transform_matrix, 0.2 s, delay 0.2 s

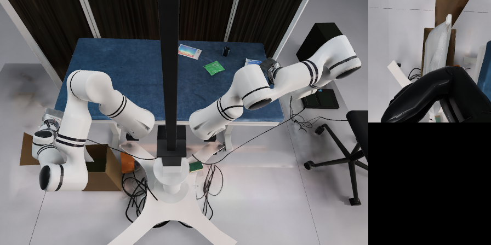R 370 -455 134, 3 -11 -99, 87 50 -3, 52, tips -19 89 125, -31 133 143, -33 83 89, -45 83 72, -61 80 64. L 97 530 48, -16 20 -97, 98 11 -15, 6, tips -1 99 108, 17 111 138, 23 84 90, 37 81 76, 53 79 68. Camera -391 -16 955, 51 -3 -86, 1 -100 4
right matrix: -0.501 0.865 0.029 0.370 0.859 0.500 -0.111 -0.455 -0.110 -0.031 -0.993 0.134; gripper: 0.052; thumb: -0.019 0.089 0.125; index: -0.031 0.133 0.143; middle: -0.033 0.083 0.089; ring: -0.045 0.083 0.072; little: -0.061 0.080 0.064
left matrix: -0.074 0.984 -0.165 0.097 0.975 0.106 0.197 0.530 0.211 -0.146 -0.967 0.048; gripper: 0.006; thumb: -0.001 0.099 0.108; index: 0.017 0.111 0.138; middle: 0.023 0.084 0.090; ring: 0.037 0.081 0.076; little: 0.053 0.079 0.068

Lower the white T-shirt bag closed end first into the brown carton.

right matrix: -0.500 0.865 0.031 0.370 0.859 0.500 -0.111 -0.455 -0.112 -0.029 -0.993 0.134; gripper: 0.058; index: -0.031 0.132 0.143
left matrix: -0.074 0.985 -0.158 0.100 0.975 0.104 0.194 0.528 0.207 -0.140 -0.968 0.037; gripper: 0.000; thumb: -0.001 0.098 0.109; index: 0.017 0.110 0.138
